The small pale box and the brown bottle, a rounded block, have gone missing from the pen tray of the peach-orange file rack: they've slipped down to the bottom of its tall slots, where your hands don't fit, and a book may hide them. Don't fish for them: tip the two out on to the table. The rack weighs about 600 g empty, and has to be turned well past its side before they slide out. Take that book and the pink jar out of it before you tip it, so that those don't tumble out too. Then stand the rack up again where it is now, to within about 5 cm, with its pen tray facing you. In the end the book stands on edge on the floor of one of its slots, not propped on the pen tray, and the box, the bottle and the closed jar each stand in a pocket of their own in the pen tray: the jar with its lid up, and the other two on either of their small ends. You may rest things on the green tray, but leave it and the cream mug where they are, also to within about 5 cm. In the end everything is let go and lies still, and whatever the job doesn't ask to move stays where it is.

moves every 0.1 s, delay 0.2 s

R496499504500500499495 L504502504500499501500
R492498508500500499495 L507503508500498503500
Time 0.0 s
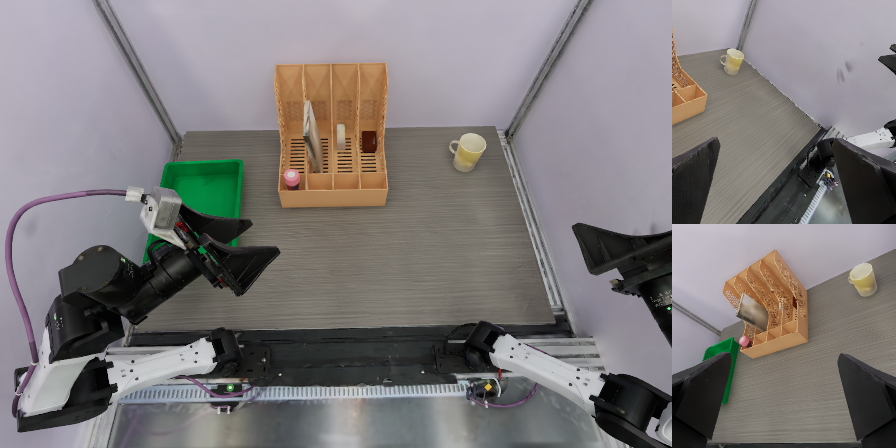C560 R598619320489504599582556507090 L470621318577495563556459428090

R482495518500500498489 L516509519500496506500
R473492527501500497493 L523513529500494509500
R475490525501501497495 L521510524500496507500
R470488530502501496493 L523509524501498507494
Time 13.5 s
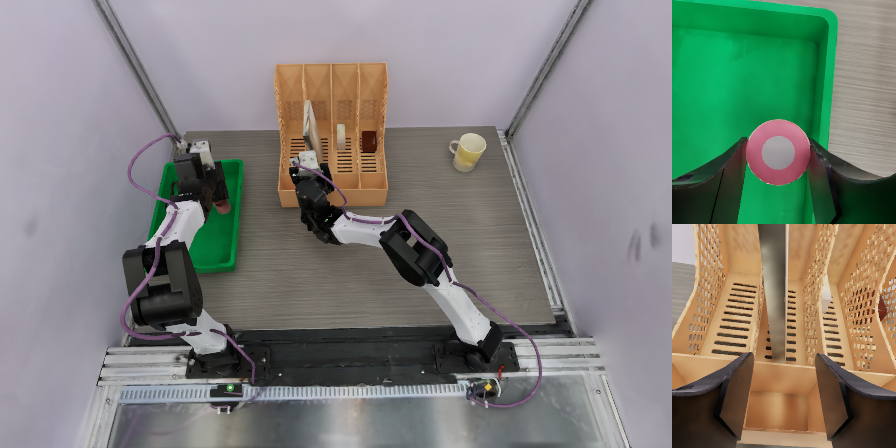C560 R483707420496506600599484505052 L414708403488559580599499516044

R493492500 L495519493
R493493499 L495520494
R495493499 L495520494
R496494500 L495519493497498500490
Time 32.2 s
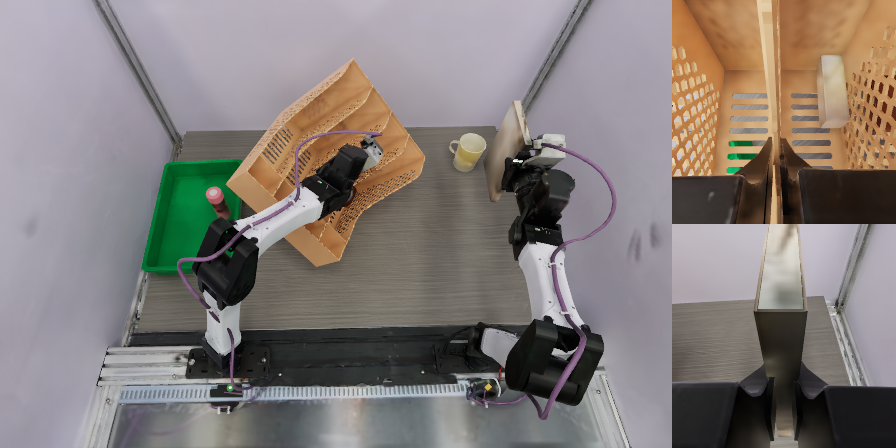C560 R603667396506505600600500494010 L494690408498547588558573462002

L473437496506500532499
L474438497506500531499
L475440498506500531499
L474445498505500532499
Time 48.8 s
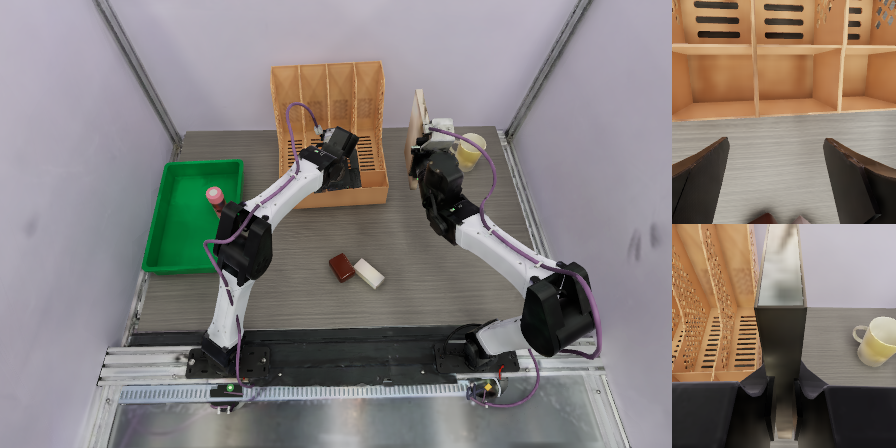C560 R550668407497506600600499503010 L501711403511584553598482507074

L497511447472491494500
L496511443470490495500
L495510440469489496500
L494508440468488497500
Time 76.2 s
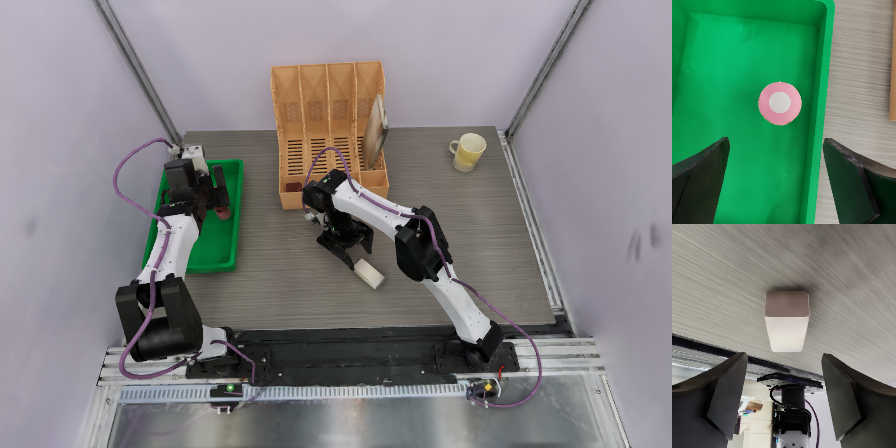C560 R513730357518597481569501572063 L414700392487560579599499517074

R498534505
R496530506
R497526505
R496517505
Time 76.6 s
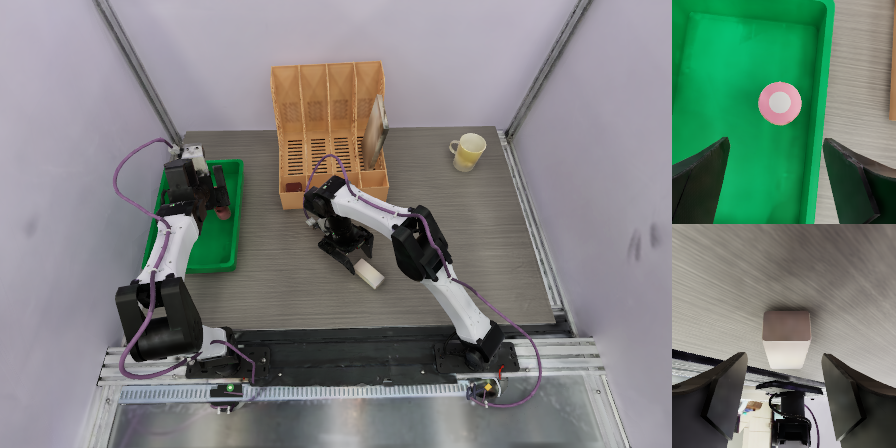C560 R514737356519596481569501572063 L414700392487560579599499517074

R498511504
R498508503 L499503504
R499507503 L499506506
R500507502 L498513513500500500495
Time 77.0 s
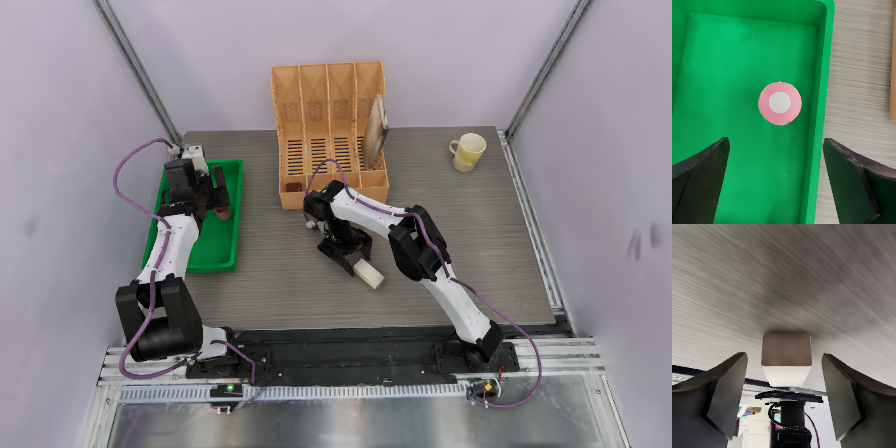C560 R513739357518597482569501572063 L414700392487560579599499517074

R500507502 L497517520501500500495
R500506501500501500460 L496522526502500500495
R500505501500500500460 L496524529503500500500
R500503500500500500460 L497520527505500501500
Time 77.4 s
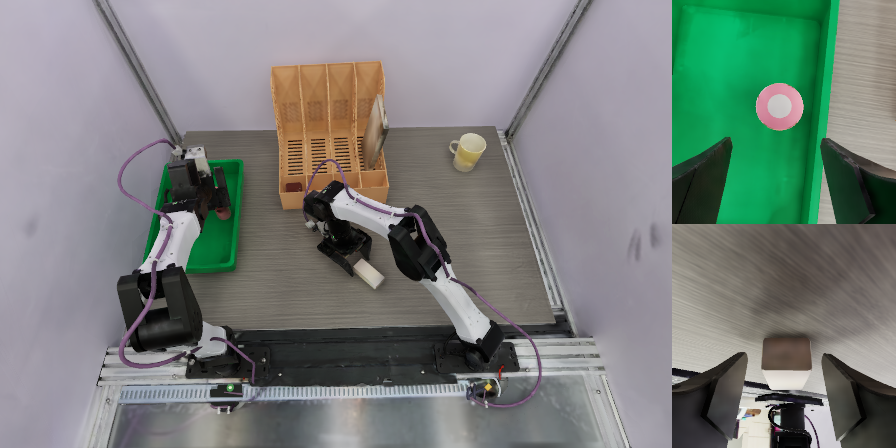C560 R513740357518597482569501572053 L414707395488563577599499517069

R500502500500500500463 L497515524505500501500
R500502500500501500463 L498507518506500501500
R500501500500501500463 L499501514506500501500
R500496500501500501490 L500497510505500501500
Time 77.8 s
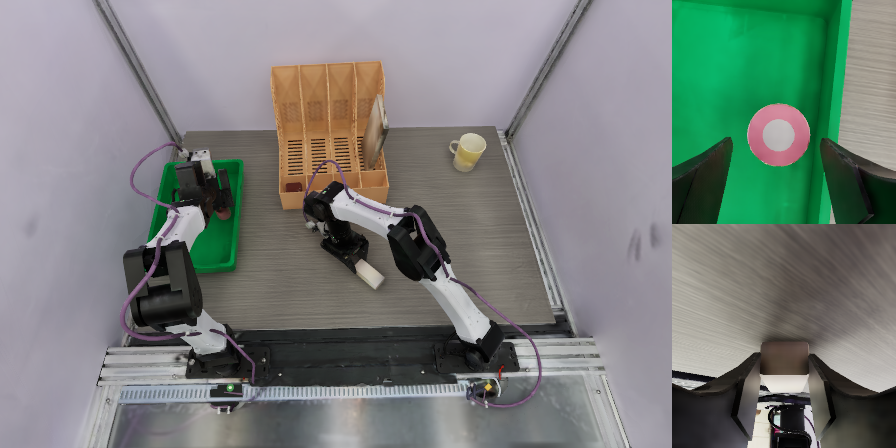C560 R513741357518597482569501572038 L413715400488564576599499517069

R500491500502500502490 L500496507504500501500
R499480503504501504490 L500497506503500500500
R498469505507501506490 L500498505
R495455512512501510490 L500498504
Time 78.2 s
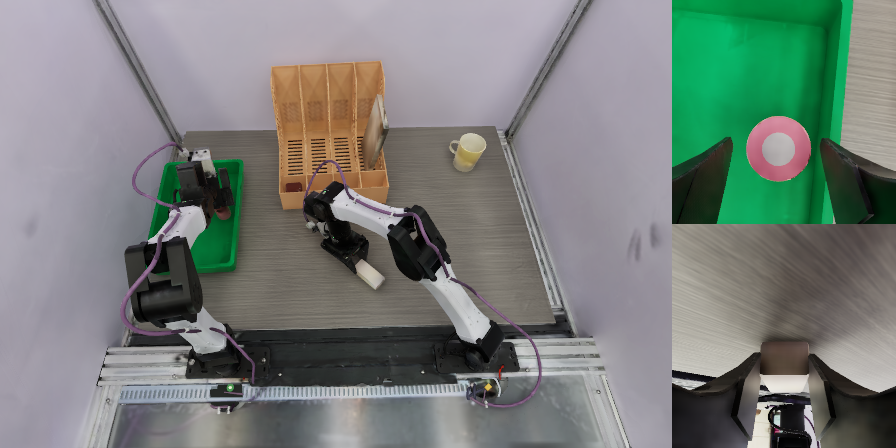C560 R513741357518597482569501572038 L413715402487561578599499517069

R493442518517502513490 L501498504
R492443518516502512490 L501498504
R491443523519503513490 L501499503501500500460
R491448526520503513490 L501499502501500500460
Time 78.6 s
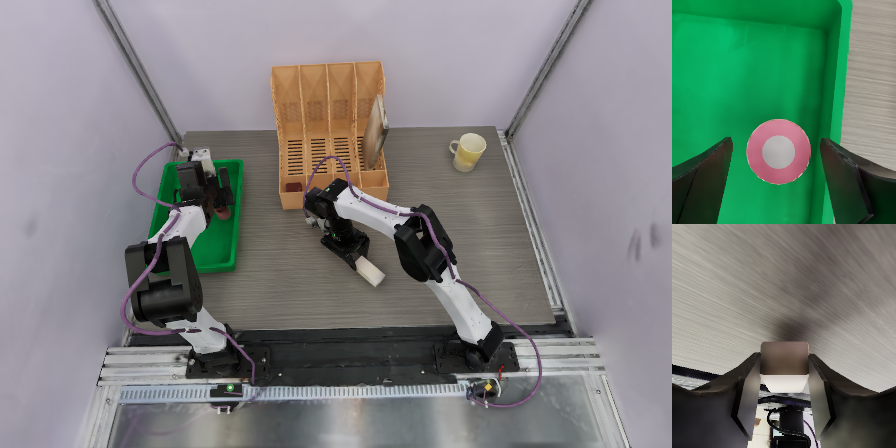C560 R512733360511599491569499573038 L413715402487561579599499517069

R491457524518503512490 L501499501501500500460
R490451529521504514490 L500499500500500500460
R490447533523505515490 L500499500500500500460
R492453528520505513490 L500499500500500500460
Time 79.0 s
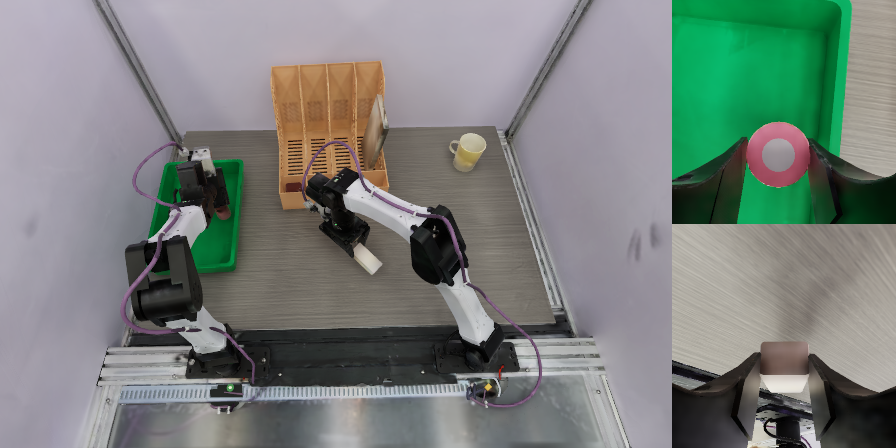C560 R510725365503600503569496572038 L412715403487560579599499517044

R491452531522506514490
R490451534524507515490
R490450537527508517490 L500494500
R490448541530509519490 L500488500
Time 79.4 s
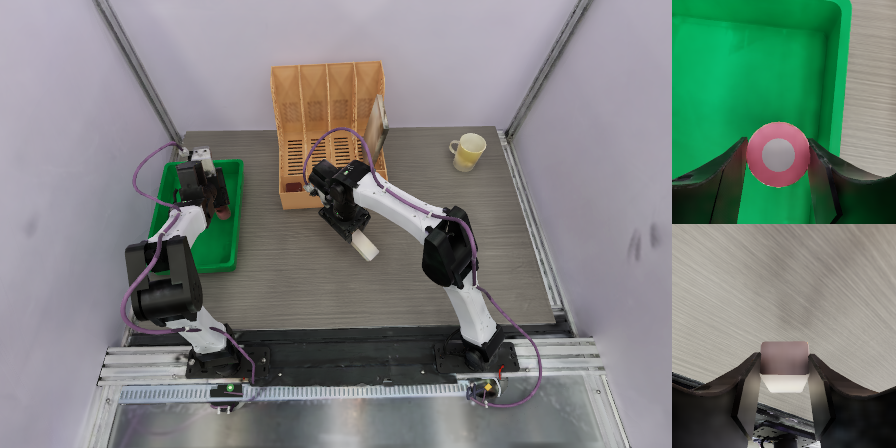C560 R508717373494598519572491569038 L412715403487560579599499517044

R490448542532510521490 L500475500
R489448544533511522490 L500461500
R489449542531511522490 L502447502
R489448541530511522490 L505437504503501500490
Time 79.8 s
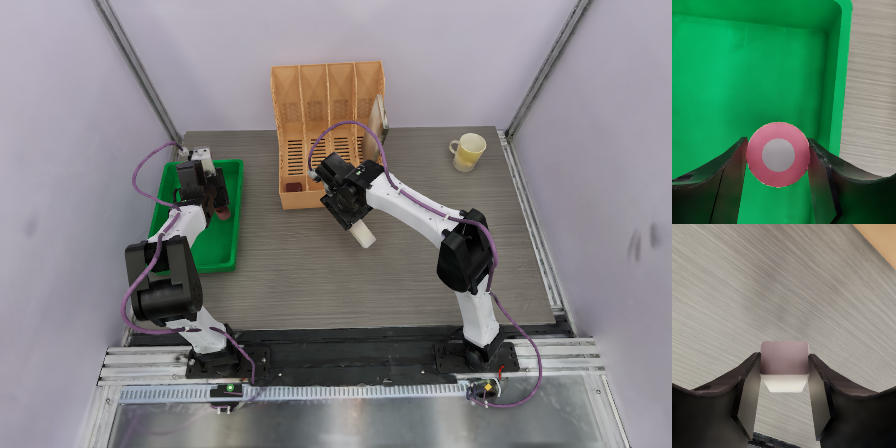C560 R507710381485591539577485563038 L412714402487562577599499517044

R490449536527510521490 L506440502503501500490
R493447533527510521490 L516447502502504500490
R495443531527510521490 L524454503500505500490
R496443528525509520490 L526461502499506500490
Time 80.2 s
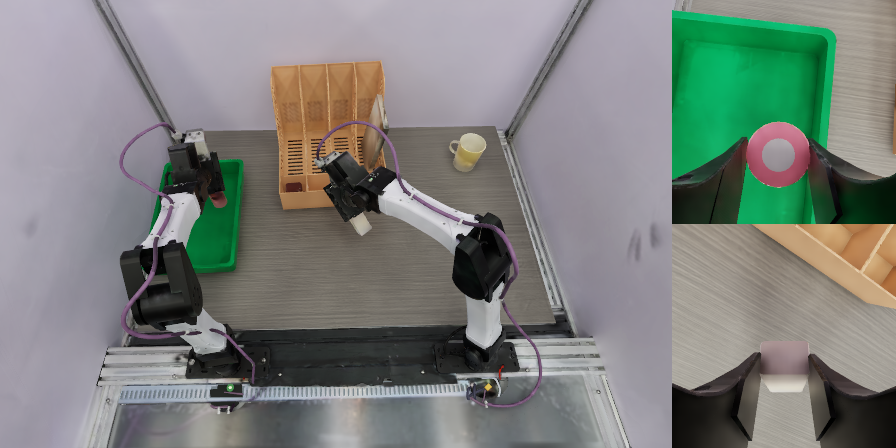C560 R507706388479580556582484555038 L413699406488559580599499516044

R497440527525509521490 L532466505499507500490
R499439526525510521490 L535475507499507500490
R501440523525510521490 L538482509498508500490
R502439521525510521490 L543488510498508500490
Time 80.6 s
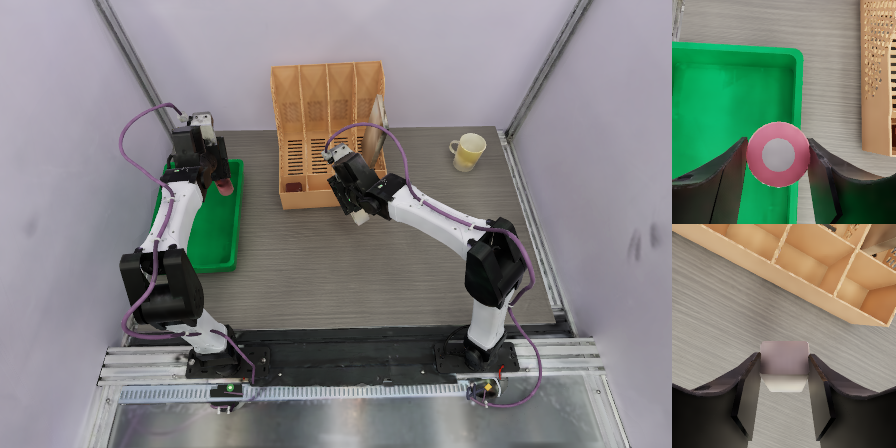C560 R508701393475568569586484548038 L422689408494558581600499508044

R503437520525510521490 L543491510498508501490
R504436519525509522490 L543490509499508501490
R503439517522508520490 L533490507499506501490
R505439515521508520490 L533488507500506500490
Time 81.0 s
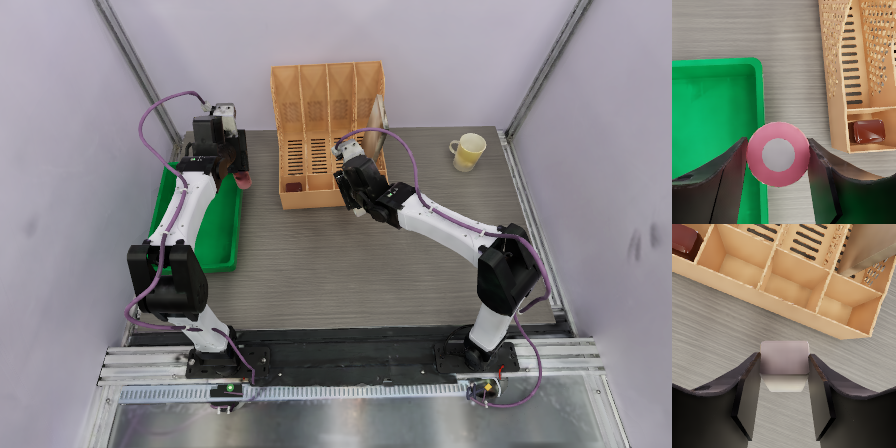C560 R510696396473555579590486540038 L437687412503560580600498497044

R507438513521508520490 L534488506500506500490
R509439511522509521490 L540488507500507500490
R509442510520508519490 L536489505500506500490
R508443512519508518490 L536490503500507500490
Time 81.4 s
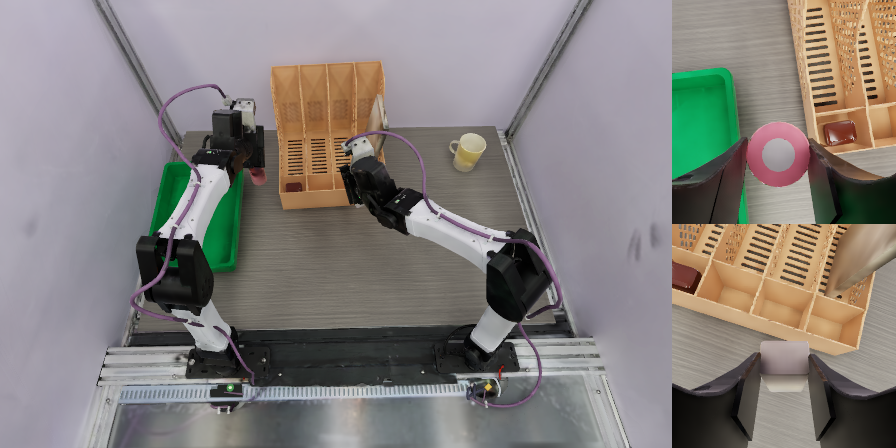C560 R512691398473544586593490534038 L448686415509560579599499490044

R509446513518508518490 L536490501500506501490
R512449513518508517490 L542489501501507501490
R511452510516507516490 L536489501501506500490
R510455512515507515490 L537490499501507500490
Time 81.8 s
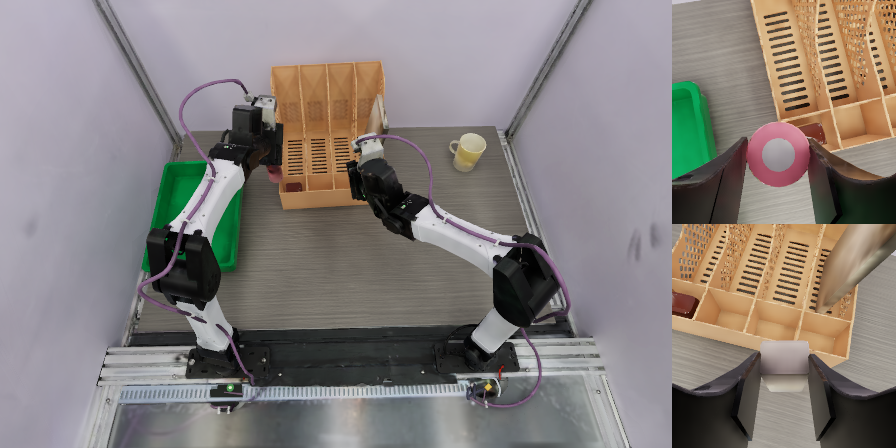C560 R515687400475534591596494529038 L460685416515561578598499482044

R510457515514507514490 L536491499500506500490
R511462517513507513490 L541490499501507500490
R509465514511506512490 L533490499501506500490
R509476520508507510490 L535495498500506500490
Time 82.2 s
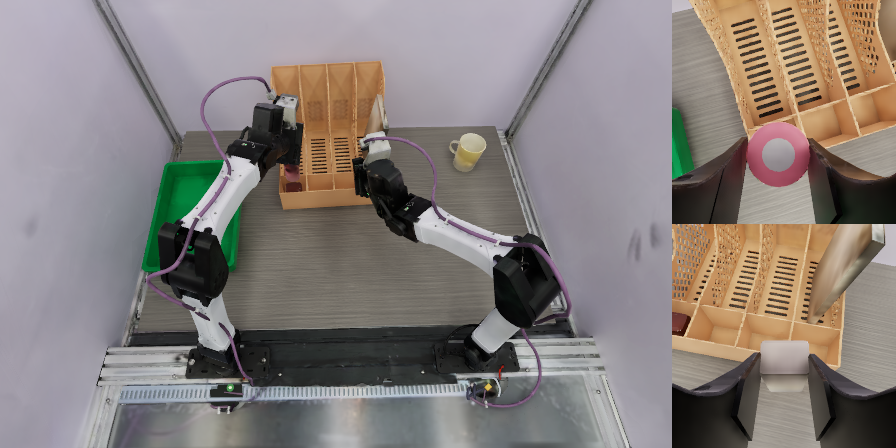C560 R518685403478528594597496524038 L472685416521560577597499474044

R509487525506507508490 L533497500500506500490
R507489524505506507490 L527496502501504500490
R507491527505506506490 L522498501501504500490
R503482525506506507490 L517497501
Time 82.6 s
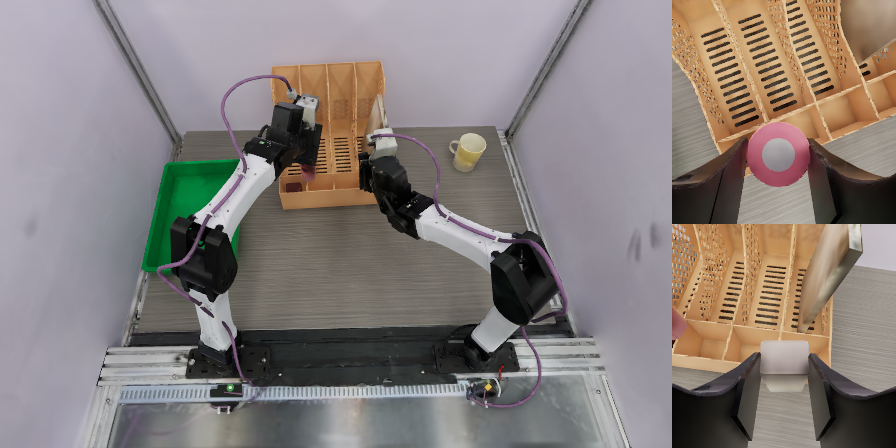C560 R522689408484529594598496518038 L483686416527561575595499467044

R501476526508505507490 L513494503502502499490
R500471524508505508490 L510492504
R500471521508504508490 L508491505
R500470519509504508490 L506490505503501499490
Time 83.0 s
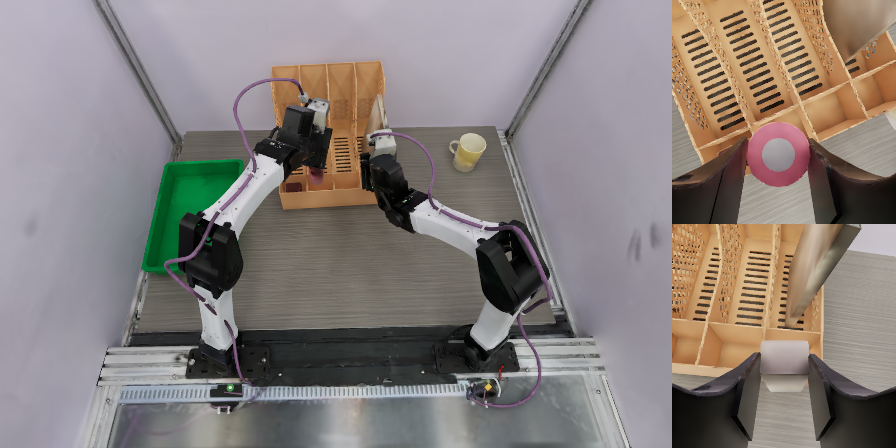C560 R524695412488532594599494515038 L487689415528562573594499465044

R500471518508504507490 L505489506503500499490
R499472518508504507490 L505489506504500499490
R499471518508504507490 L504489506504500499490
R499470517508504507490 L504488505504500499490
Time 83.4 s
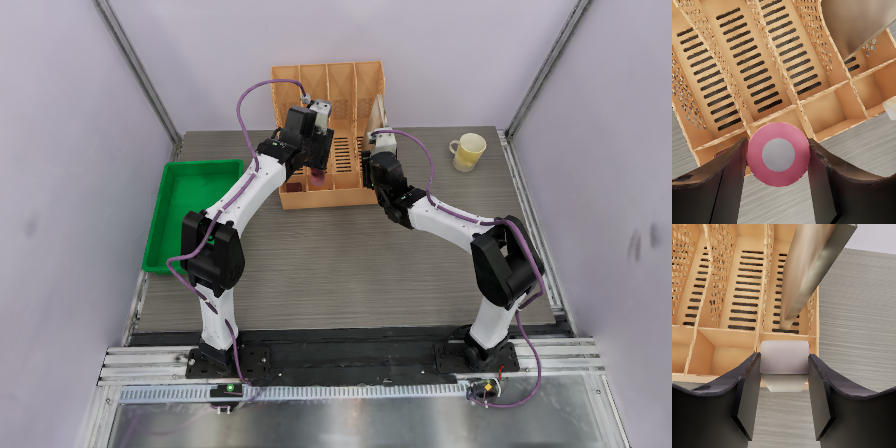C560 R525696415490533594599494513038 L487690416528563572594499465044

R500471517508504507490 L504488505504500499490
R499470515508503507490 L504488504503500499490
R498470513508503507490 L504488504503500499490
R498468511509502507490 L504489504503500499490
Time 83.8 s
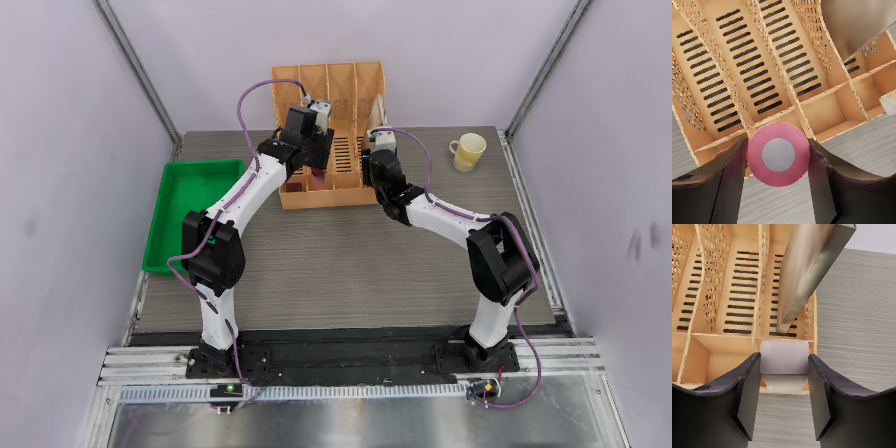C560 R526698417491534594599493511038 L487690416528562573594499465044

R497467511509502508490 L502492503
R497467511509502508490 L501496501
R496467511509502508490
R496469510508502507490
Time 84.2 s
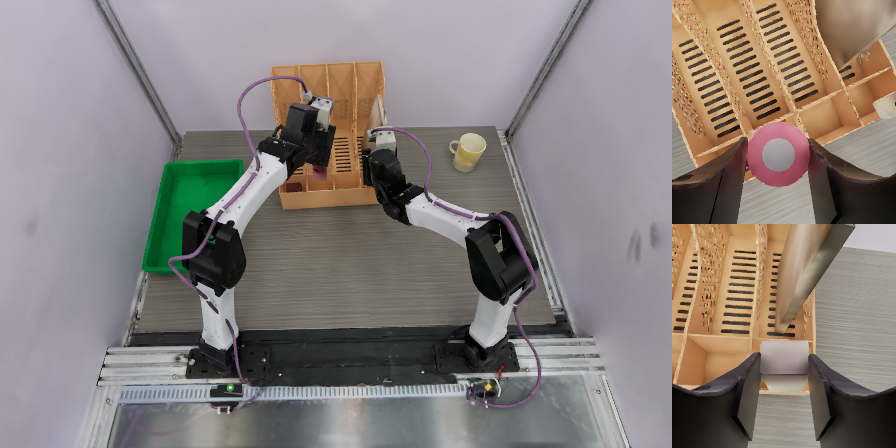C560 R526698418492533594599493511038 L488687417529560574593499464044

R497475507507501506490
R499486503504501503490
R501495500
R501498498
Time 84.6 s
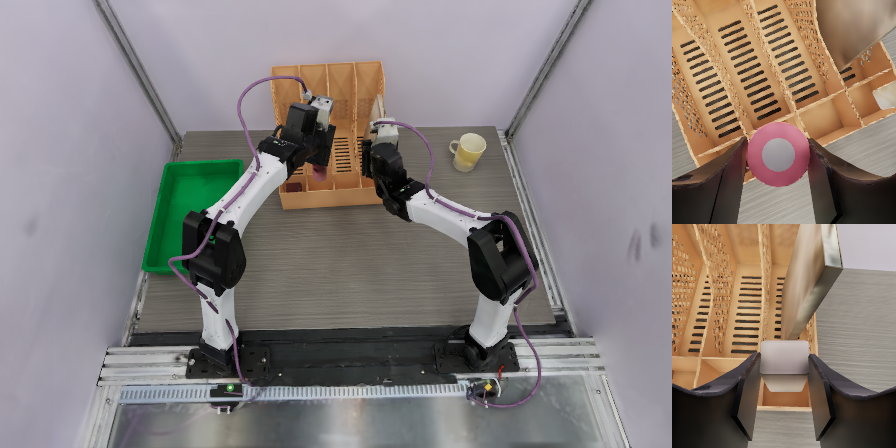C560 R525690420491526596600499509038 L488687417529560574594499465044

R501499498
R501499498
R500499498
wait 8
R501502499
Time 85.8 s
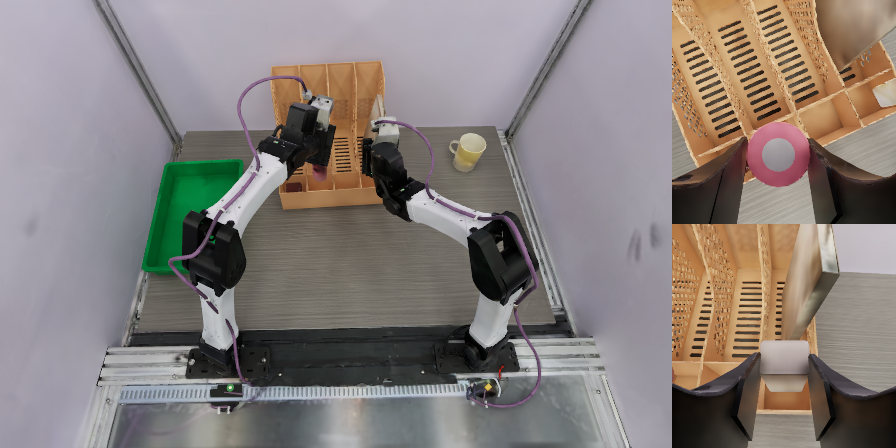C560 R525689420492525596600499509038 L488687417529560574594499465044

R501503499
R501503499
R500503499
R500503499
R500502500
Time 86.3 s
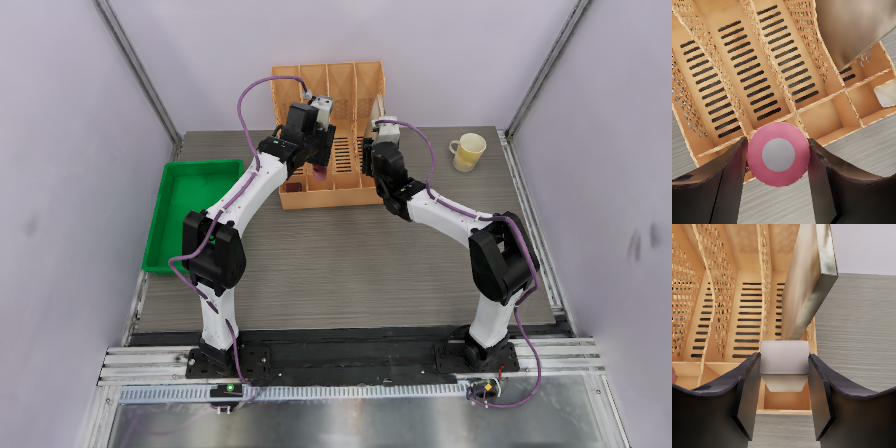C560 R525689420492525596600499509038 L488687417529560574594499465044

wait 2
R500503500 L500501500
R500504500 L500503500
R501508500 L500506499
R502512500 L500511498
R503519500 L500519497
R503522502 L499529495
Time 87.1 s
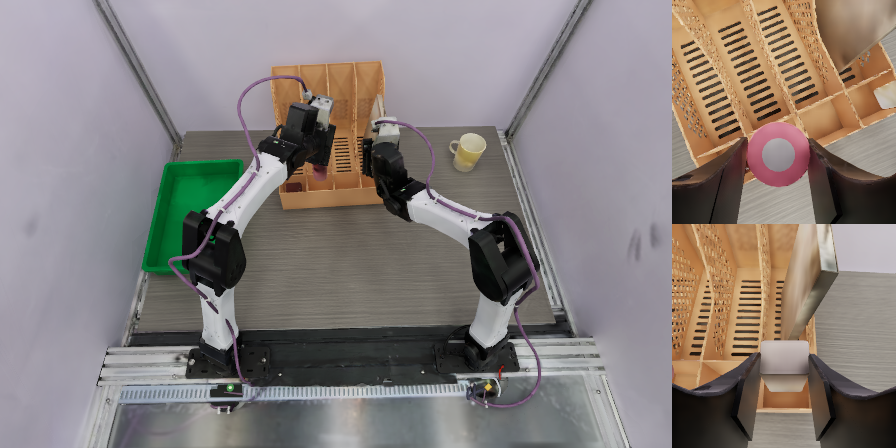C560 R525691420492527596600498509038 L489687418529559575594499465044

R502527504 L498536494
R501532505 L498536495
R499538506 L498534497
R498546506 L499532499
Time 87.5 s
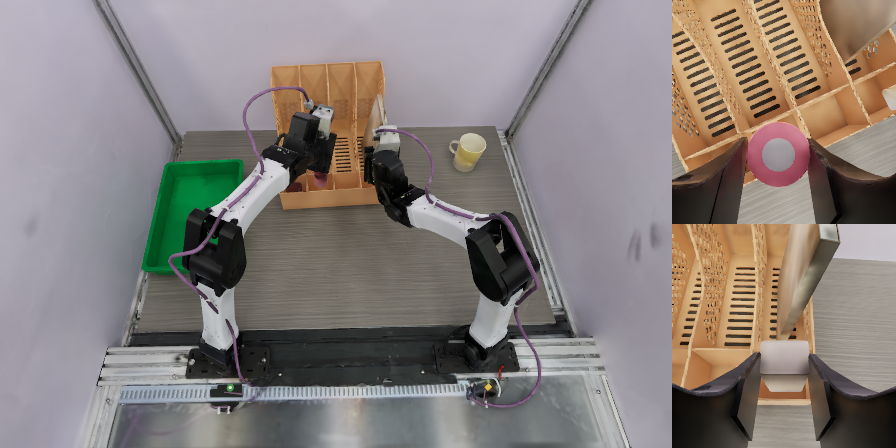C560 R527697418492527596600498508038 L489698416529562573593499464044

R498547506 L500529500503500499490
R498544506 L500528500503500499490
R498533506 L500526500
R497526506 L499525499
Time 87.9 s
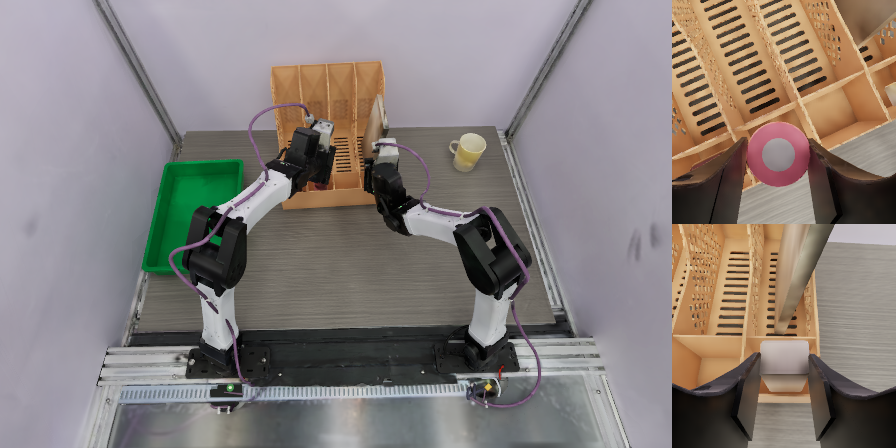C560 R527709418493528596600498508038 L488706416529561574593499464044

R498519506 L499521499
R498516505 L498517498
R499515504 L498514497
R499514503 L497512496
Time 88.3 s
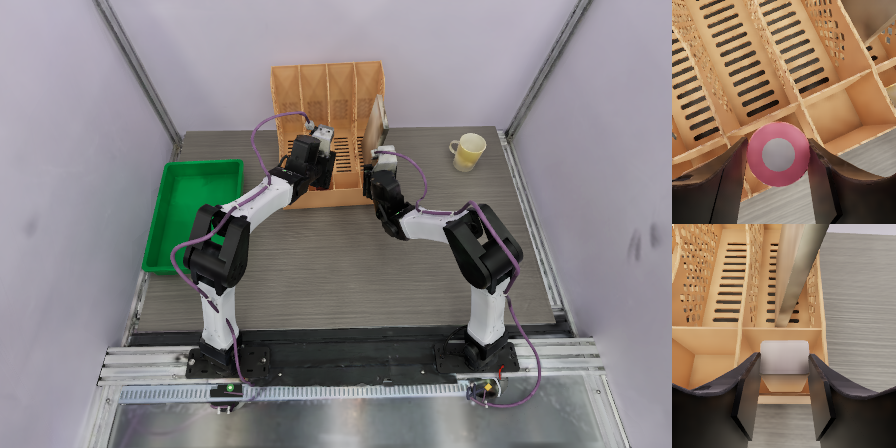C560 R527712419492526596600499508038 L489710417530559575593499464044

R500515503 L497513495
R500516503 L497514494
R500517502498499499514 L496514494497500501523
R500516502498499499514 L497513495497500501523
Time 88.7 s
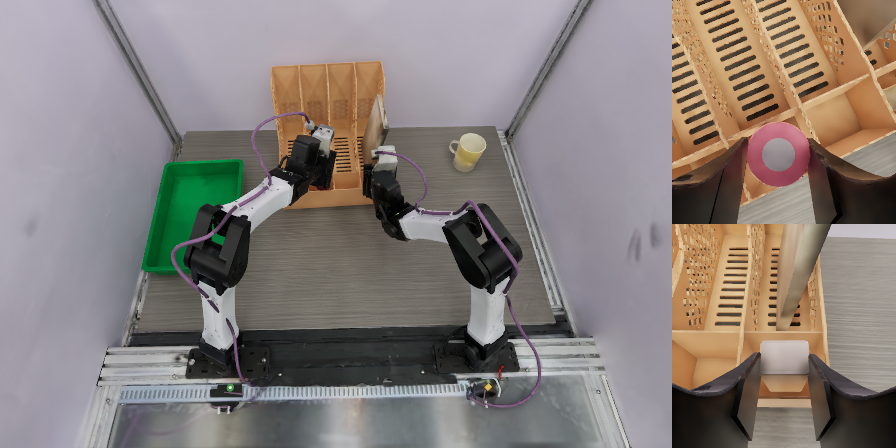C560 R527712419492524597600500508038 L489710417530558576593498464044

R500510501499499499514 L498507497498500501522
R499502500 L499504499
R498499500 L498504499
L499504498
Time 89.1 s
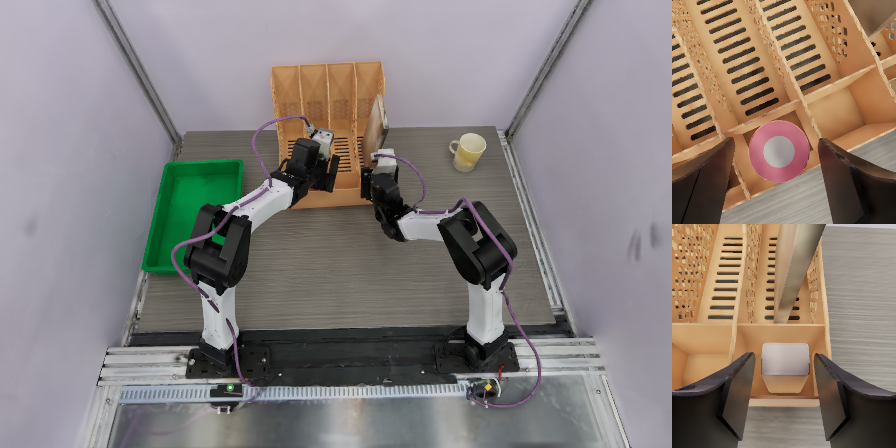C560 R527716420492526596600499508050 L489712416530559575593499464065

L499504498
R500496497 L497500496
R500492495 L497496493
R501481489 L494485486
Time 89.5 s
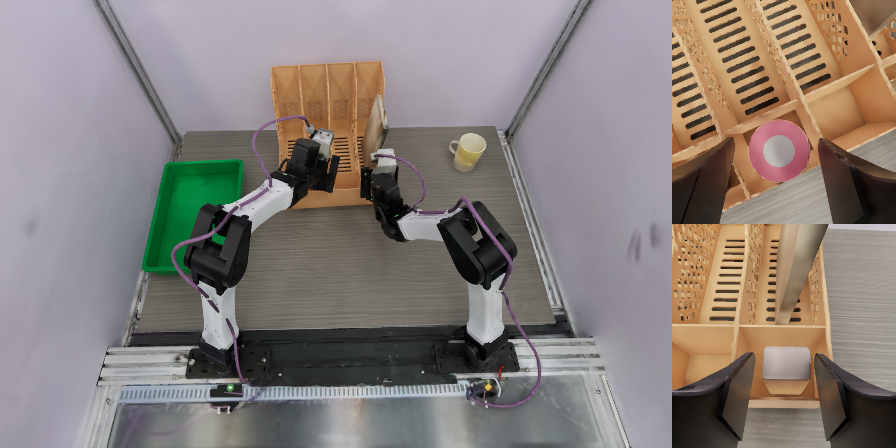C560 R527716420492526596600499509051 L489713416529560575593499464065

R501470484 L491474479
R506455473500500500519 L485459467501500500505
R510444466501500501519 L481443459502500499505
R513448459500500501514 L479440456503500498500
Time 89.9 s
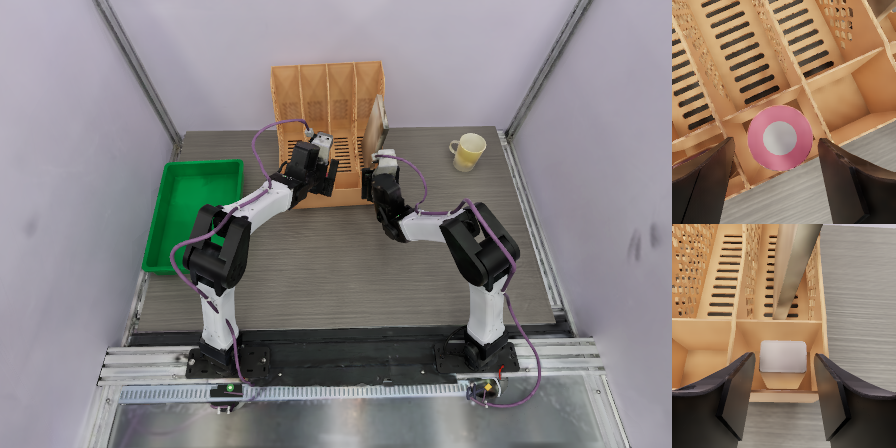C560 R528713417492527596600499509055 L487713412528563573593499464066

R517458458 L479447456
R516478467497502499500 L483468464
R513493476496503498500 L487486473
R509500483496503498500 L491495481497500502500
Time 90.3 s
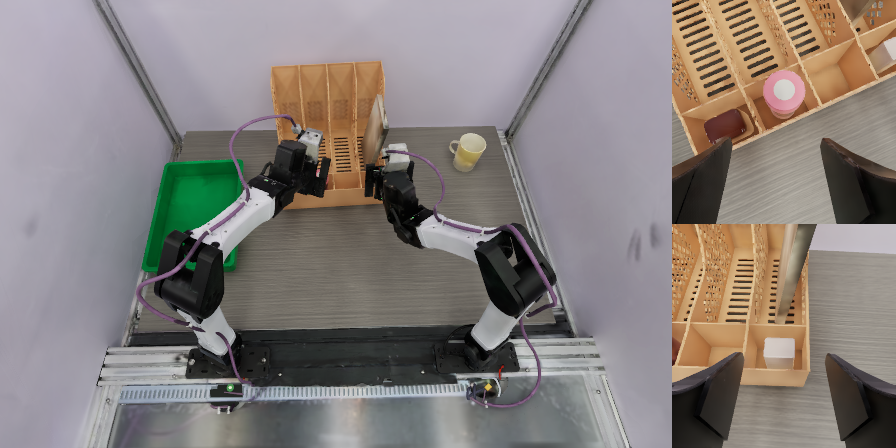C560 R531696407489522597599501511069 L481696400530557576593498464070

R507502485496503498500 L493497484497500502500
R506498487498502499500 L494494486
R505493490 L495489489
R504492492 L496487492
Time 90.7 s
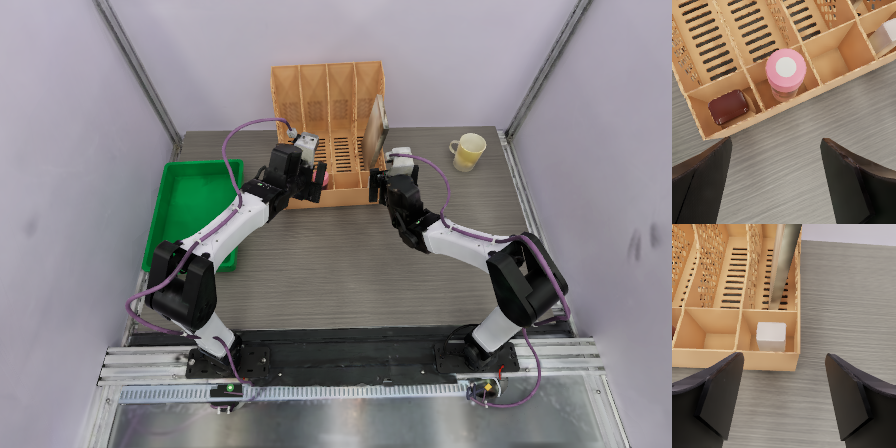C560 R533698404490526596599498511069 L480698397529561574593499464070

R503493494 L497488493
R503493494 L497489493
R503493494 L497489494
R502493495 L498490495
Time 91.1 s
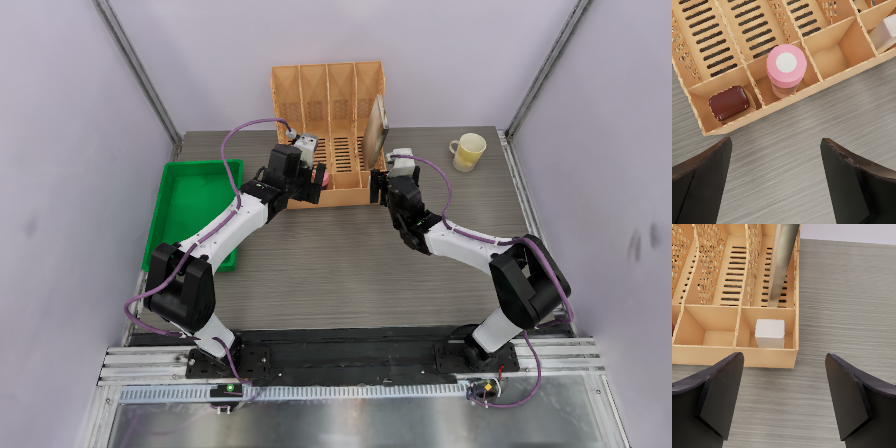C560 R533697403490526596599498510069 L479697396529561574593499464070

R502496497 L499493497
R501501498 L500498498
R501503500 L500501500
R500502500
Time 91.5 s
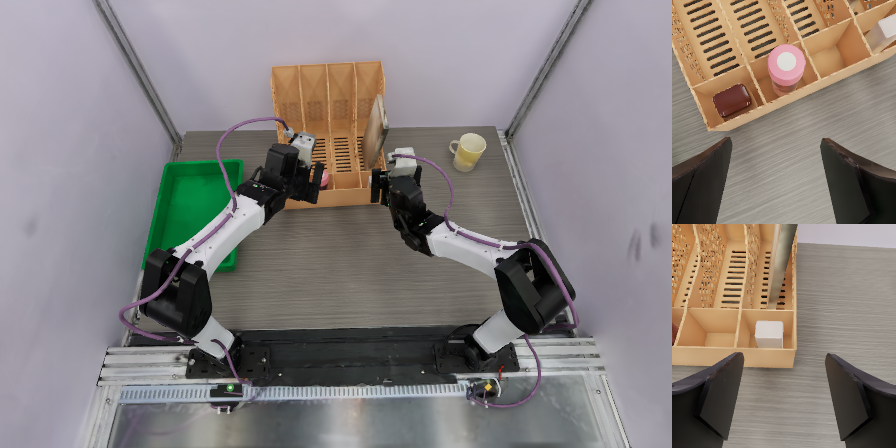C560 R534695402492525596600498509069 L479694395529560575593499464070

hold
hold
hold
hold
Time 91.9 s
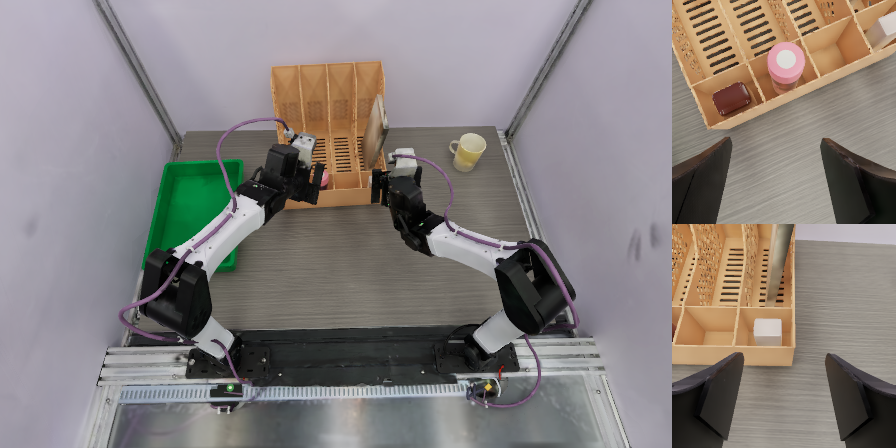C560 R534696402492526596600499509069 L479694395529560574593499464070

hold
hold
hold
hold
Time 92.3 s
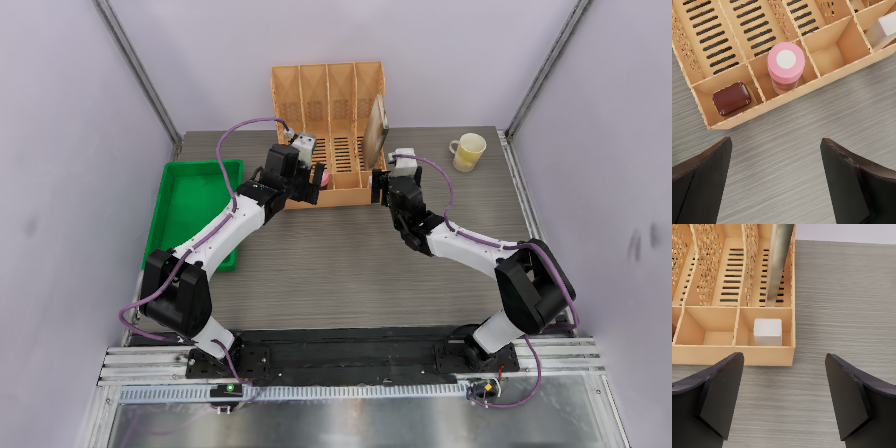C560 R534696402492526596600499509069 L479694395529560574593499464070

hold
hold
hold
hold
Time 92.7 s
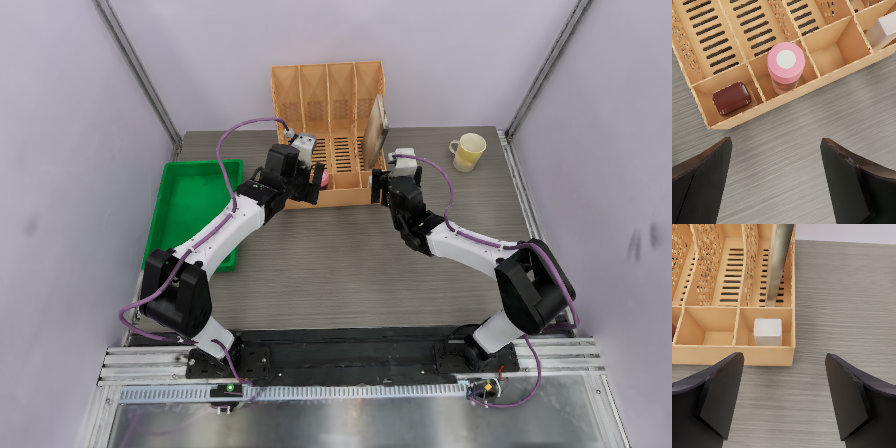C560 R534696402492526596600499509069 L479694395529560574593499464070

hold
hold
hold
hold
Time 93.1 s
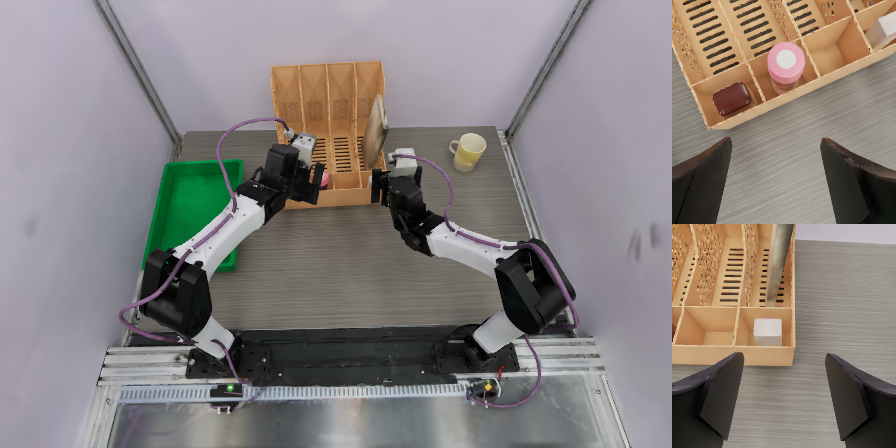C560 R534696402492526596600499509069 L479694395529560574593499464070

done
